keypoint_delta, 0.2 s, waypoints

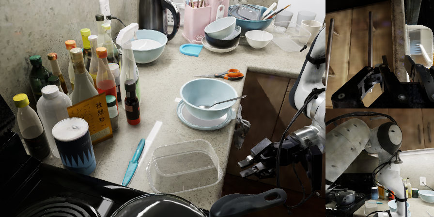R 227 613 516, -93 24 -28, -27 -96 8, 35. Camera 593, 0 61 79, 100 0 0

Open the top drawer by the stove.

R473537491511512492504525496
